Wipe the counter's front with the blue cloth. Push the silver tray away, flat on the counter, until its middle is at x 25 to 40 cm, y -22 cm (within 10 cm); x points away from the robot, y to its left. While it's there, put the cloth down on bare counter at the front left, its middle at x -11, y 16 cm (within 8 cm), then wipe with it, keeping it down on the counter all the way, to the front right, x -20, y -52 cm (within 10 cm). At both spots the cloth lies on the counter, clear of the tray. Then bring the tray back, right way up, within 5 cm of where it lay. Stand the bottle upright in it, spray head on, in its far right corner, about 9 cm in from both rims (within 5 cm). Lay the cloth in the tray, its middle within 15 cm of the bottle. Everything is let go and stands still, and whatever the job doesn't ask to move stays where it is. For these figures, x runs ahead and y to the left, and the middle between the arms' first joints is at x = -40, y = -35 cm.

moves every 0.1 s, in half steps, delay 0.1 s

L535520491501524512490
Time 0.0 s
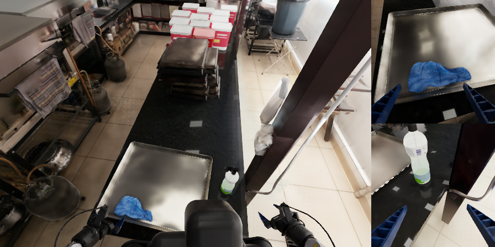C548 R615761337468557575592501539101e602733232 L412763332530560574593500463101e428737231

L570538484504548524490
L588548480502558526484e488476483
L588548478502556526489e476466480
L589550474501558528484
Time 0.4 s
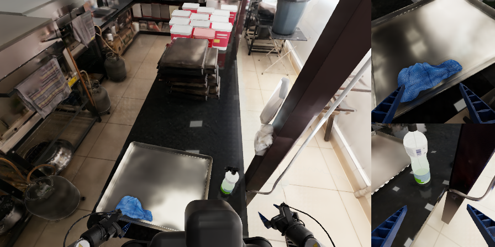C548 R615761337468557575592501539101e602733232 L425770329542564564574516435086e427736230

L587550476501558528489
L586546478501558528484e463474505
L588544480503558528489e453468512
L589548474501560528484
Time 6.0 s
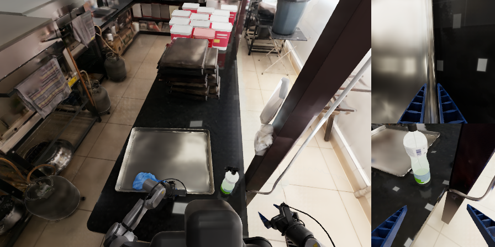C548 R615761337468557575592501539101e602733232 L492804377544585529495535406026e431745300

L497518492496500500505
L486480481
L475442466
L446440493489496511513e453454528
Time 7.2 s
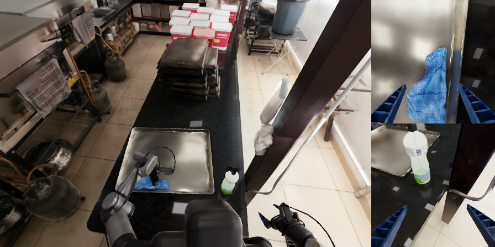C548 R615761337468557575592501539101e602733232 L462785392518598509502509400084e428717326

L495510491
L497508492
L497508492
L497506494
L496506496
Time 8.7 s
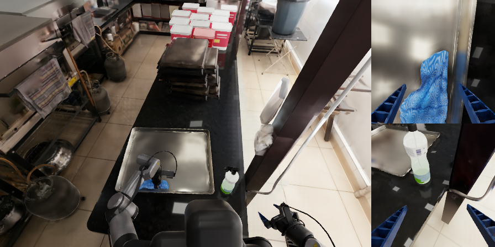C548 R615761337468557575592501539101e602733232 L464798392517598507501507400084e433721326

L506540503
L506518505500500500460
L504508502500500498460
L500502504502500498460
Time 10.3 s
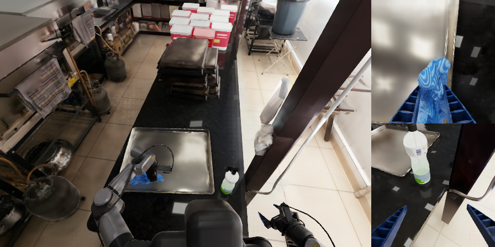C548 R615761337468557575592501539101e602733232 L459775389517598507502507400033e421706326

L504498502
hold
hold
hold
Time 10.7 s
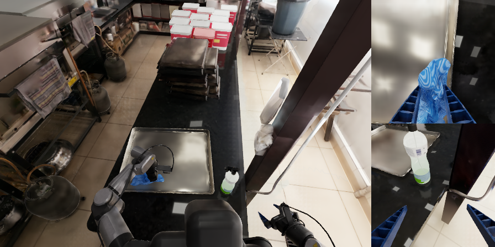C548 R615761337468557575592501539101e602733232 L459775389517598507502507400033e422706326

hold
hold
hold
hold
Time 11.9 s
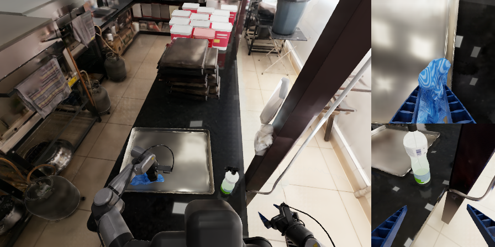C548 R615761337468557575592501539101e602733232 L460775389517598508502507400033e420706325

L425504443497504494490
L398508428496504496490
L406506427497504494490e421466424
L406506427497504494490e429456425
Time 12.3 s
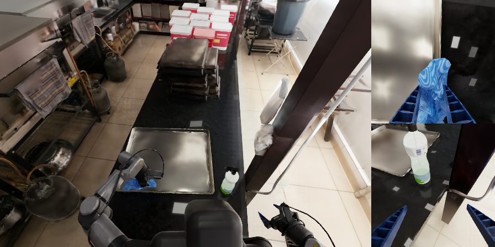C548 R615761337468557575592501539101e602733232 L446775378522597505499506400033e409704315

L401508424497504494490
L405510423495504493490
L403508425495502493490
L406506427497502494490
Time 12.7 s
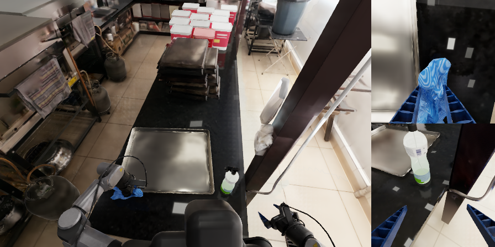C548 R615761337468557575592501539101e602733232 L428776364528596502495504400033e398697300

L404506427496502496490
L404506427496502496490
L404506427497502494490
L402506426495502493490
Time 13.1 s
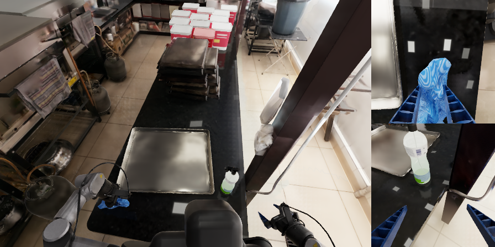C548 R615761337468557575592501539101e602733232 L410777350532595500492503400033e393691289

L404508427495502493490
L432522437496500496490
L457534448496498498490
L501558466
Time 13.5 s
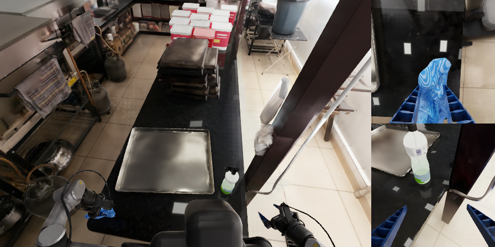C548 R615761337468557575592501539101e602733232 L395779338536593497490501400033e391689284

L528578481
L552588485
L553588487
L547568488
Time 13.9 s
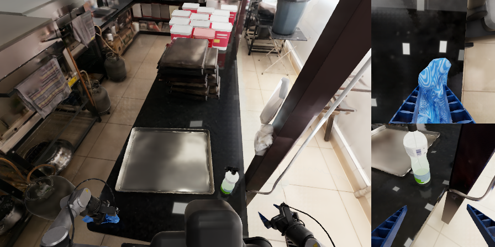C548 R615761337468557575592501539101e602733232 L399795334536593497491501400033e392695283

L539546490
L521522494500502500540
L509508495498502498540
L498502496498502500540
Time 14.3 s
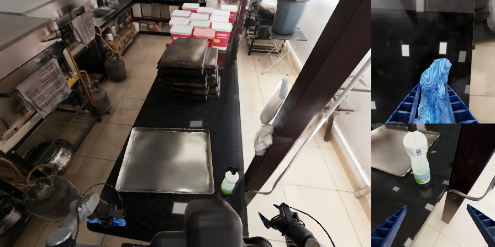C548 R615761337468557575592501539101e602733232 L406803333537593497491500400048e392700283

L500502498500502500537
L500500498500502500522
L500500498500500500511
hold
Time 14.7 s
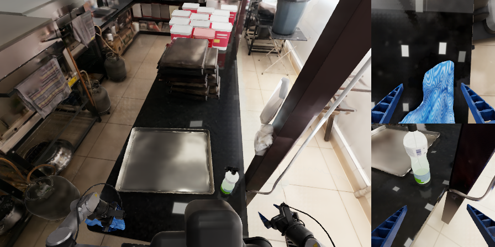C548 R615761337468557575592501539101e602733232 L406804333537593496490500400094e392701283

hold
hold
hold
L499506494
L499514488
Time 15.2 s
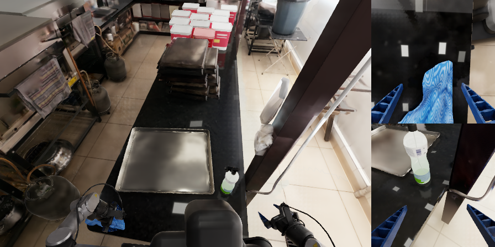C548 R615761337468557575592501539101e602733232 L406804332537593496490500400095e392701283

L500518484
L502518484
L501512488500500500460
L501504494500500500460
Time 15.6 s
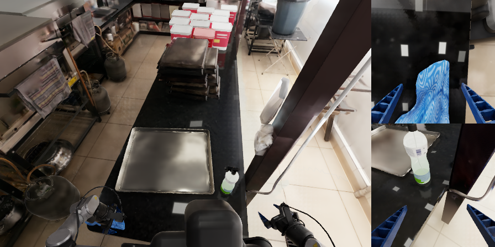C548 R615761337468557575592501539101e602733232 L405807330537593497490500400089e392701282

L500500498500502500460
L500500498500502500460
L500500500500500500460
L500500500500500500463
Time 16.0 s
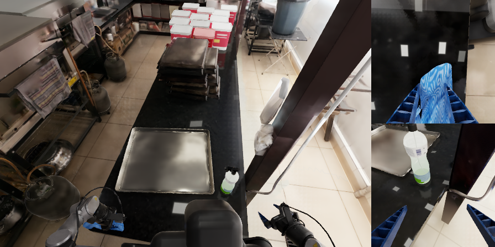C548 R615761337468557575592501539101e602733232 L405807330537593497490500401031e392701281

L500502500500500500477
L500502500498500500479
L500500500498500500479
L500500500500500500479
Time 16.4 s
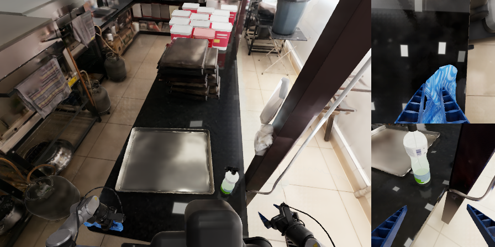C548 R615761337468557575592501539101e602733232 L405807330537593496490500401022e392702282

L546500498500498496490
L593498497499496492490
L617500491499498490490
L611500490499496492490
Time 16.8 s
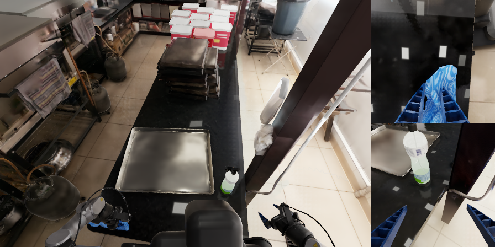C548 R615761337468557575592501539101e602733232 L414807330540592497492500400022e392701281

L611498490499496492490
L613498491499498492490
L615498493499498490490e506534501
L615498493501498492490e510542501
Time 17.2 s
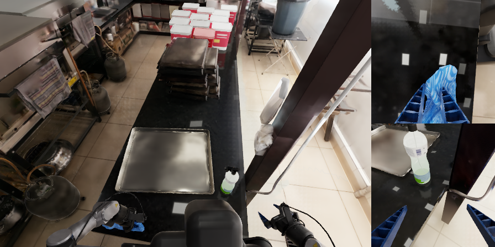C548 R615761337468557575592501539101e602733232 L439806329545589499497500400022e392703281

L616498489501498492490
L616498487501500492490
L614498489499500494490
L616498487501500494490
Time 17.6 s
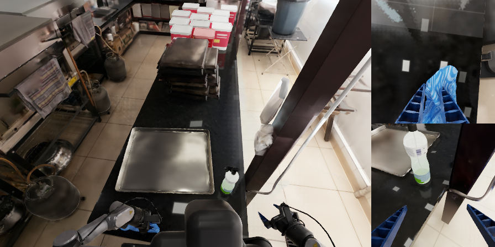C548 R615761337468557575592501539101e602733232 L462806327549587500500500400021e395711283

L614498487501500494490
L614498485501500494490
L614498487501500494490e547580509
L614500485499498494490e558584507
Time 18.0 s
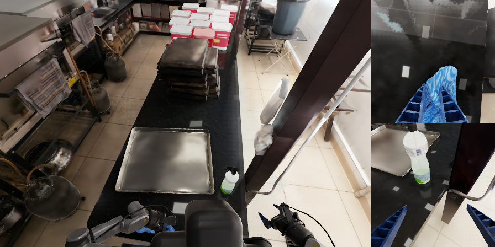C548 R615761337468557575592501539101e602733232 L485806325552585501501501400021e401723287

L614500485499496494490
L612500484500498496490
L612500482500500496490
L612500484499500494490
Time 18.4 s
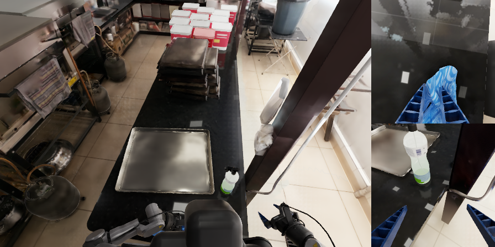C548 R615761337468557575592501539101e602733232 L505806323555583503504501400021e412736289

L610500486499498494490e588562504
L608502488e595556499
L610502484498496496490
L610502484
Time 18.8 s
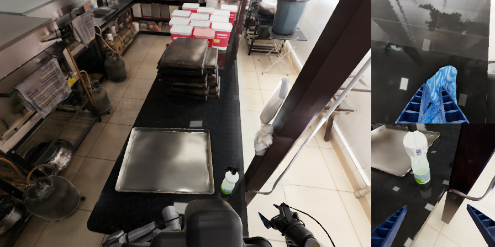C548 R615761337468557575592501539101e602733232 L531805320559581504506500400021e432749290

L610502484500498496490
L610502486
L606504488498498496490
L602504488
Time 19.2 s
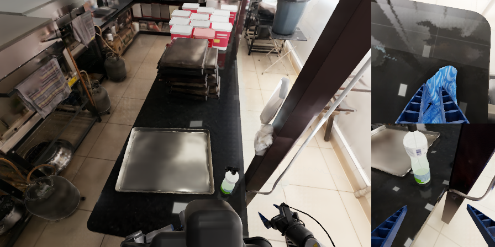C548 R615761337468557575592501539101e602733232 L554805317562578505508500400021e450755291

L579504491500498500490
L561504496e549488531
L530504501500500500540e518484540
L506502503502502502540
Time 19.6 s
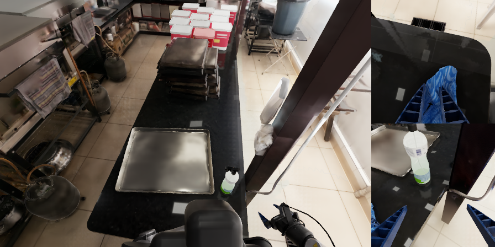C548 R615761337468557575592501539101e602733232 L569805315563577506510499400024e463754294

L494504503502500502538
L496502502500500502519
L498502502500500502505
hold
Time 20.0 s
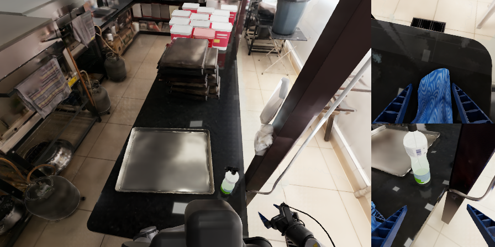C548 R615761337468557575592501539101e602733232 L570805316563577506509500400064e463754296

hold
hold
hold
hold
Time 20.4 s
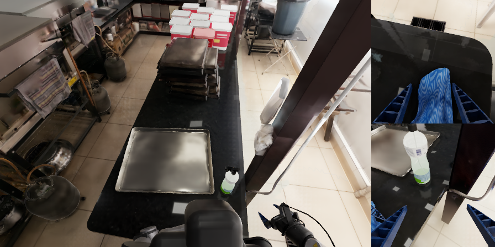C548 R615761337468557575592501539101e602733232 L569806316563578506509500400065e464753297

L500500500500500500460
L500500500500500500460
L500500500500500500460
L500500500500500500467
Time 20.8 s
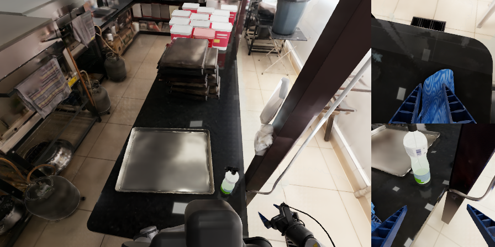C548 R615761337468557575592501539101e602733232 L569806316562578506509500400028e464753297

L500500500500500500478
L500500500500500500480
L500500500500500500480
L500500500500500500480
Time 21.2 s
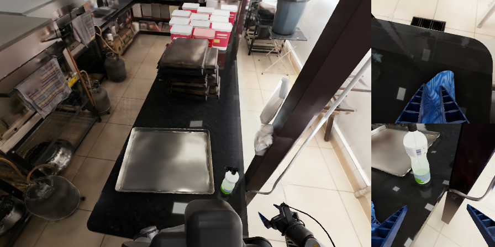C548 R615761337468557575592501539101e602733232 L569806316562578506509500400021e464753297

L498470504
L493440507
L491406513
L484396517e490468563
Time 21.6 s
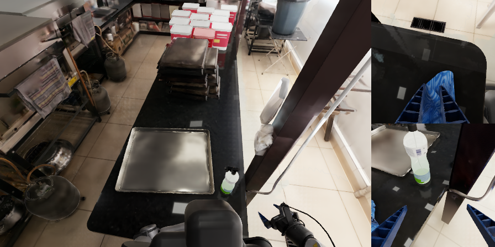C548 R615761337468557575592501539101e602733232 L569800316562578506510500400021e464753298

L475402526502504500490e483456579
L462418537506506505490
L445446553507508509490
L434466562509510511490e454446564
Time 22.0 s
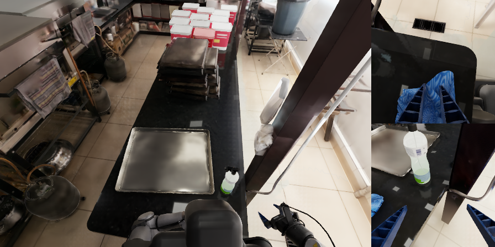C548 R615761337468557575592501539101e602733232 L562780322560580505507501400021e460745312

L419486575509510515490e439436567
L414492578510512517490
L412498580510512519490
L410500578508512519490
